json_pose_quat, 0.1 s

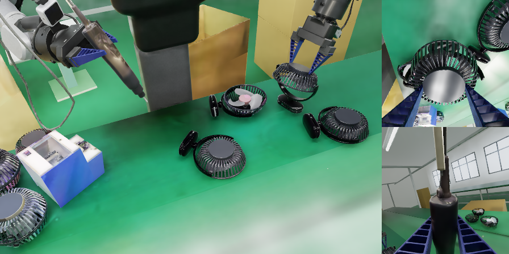R 339 -205 410, 77 56 30, 63 -74 -23, 37. L 258 351 168, 9 -34 -93, 96 26 -1, 74. Camera 933 -214 700, -70 20 -68, 33 94 -6
{"right": {"position": [0.339, -0.205, 0.410], "rotation": [0.341, -0.580, -0.114, -0.731], "gripper": 0.037}, "left": {"position": [0.258, 0.351, 0.168], "rotation": [0.142, 0.596, 0.783, -0.112], "gripper": 0.074}}

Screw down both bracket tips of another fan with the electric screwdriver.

{"right": {"position": [0.340, -0.205, 0.410], "gripper": 0.000}, "left": {"position": [0.254, 0.355, 0.159], "rotation": [0.136, 0.595, 0.785, -0.109], "gripper": 0.033}}
